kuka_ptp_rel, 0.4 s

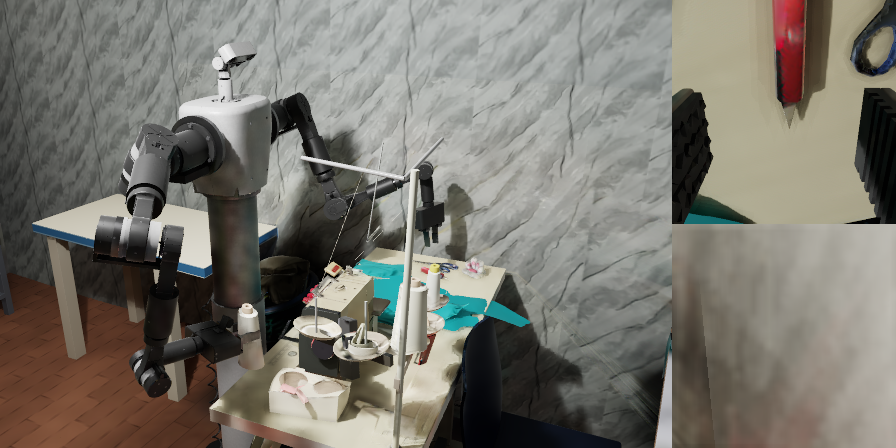R joints -31 33 103 83 -119 -91 -16, 274 -424 200, 48 87 -10, 88 -48 1, 57. L joints -116 -97 79 -92 6 108 -144, 559 504 138, 15 -7 -99, 43 90 0, 42. Camera 953 -1610 984, -33 88 -34, 94 35 0

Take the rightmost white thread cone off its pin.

R: PTP_REL {A1 -12.33, A2 5.69, A3 5.41, A4 -11.82, A5 4.45, A6 -4.56, A7 1.26}
R: GRIP(15.7)
L: GRIP(42.1)
